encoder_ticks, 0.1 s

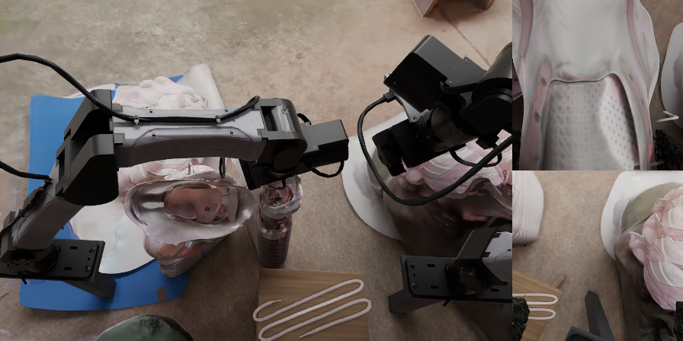R joints 53 69 73 -81 16 23, 167 -253 566, 34 0 -94, 44 -89 16, 93. L joints -74 134 119 -70 -23 -95, 193 -39 425, 40 4 -92, 34 -93 11, 82. Camera -161 -20 1085, 46 2 -89, 5 -100 0
2654,2836,2879,1124,2231,2313,93,1201,3575,3398,1254,1787,965,82

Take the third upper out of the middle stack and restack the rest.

2654,2836,2879,1124,2231,2313,94,1196,3575,3429,1224,1783,959,77
